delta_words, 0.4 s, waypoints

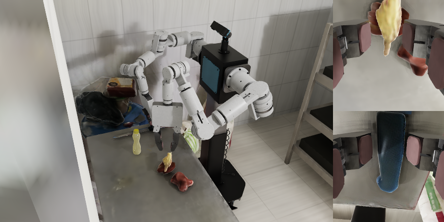R -84 1214 1580, 17 98 8, -41 0 91, 50. L 2 1072 1209, -2 100 -3, 100 1 -9, 53. Camera 1232, 0 56 83, 100 0 0

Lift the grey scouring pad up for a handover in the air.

R left 1 up 12 tipaway 0 open 18 L right 0 tipaway 0 close 1
